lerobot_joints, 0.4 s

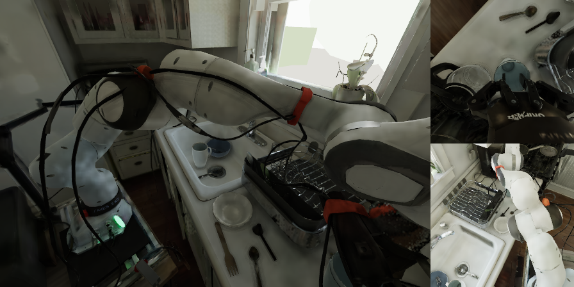R joints -48 46 -30 -62 22 103 -22, 311 -688 133, 0 0 -100, 79 61 0, 38. Camera -3 -599 553, 58 60 -54, 72 -70 0
{"j1.pos": -48.1, "j2.pos": 45.9, "j3.pos": -29.7, "j4.pos": -62.1, "j5.pos": 22.3, "j6.pos": 103.2, "j7.pos": -21.9, "grip.pos": 45}

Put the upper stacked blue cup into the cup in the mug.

{"j1.pos": -48.7, "j2.pos": 46.7, "j3.pos": -29.7, "j4.pos": -60.5, "j5.pos": 22.2, "j6.pos": 102.1, "j7.pos": -21.9, "grip.pos": 100}
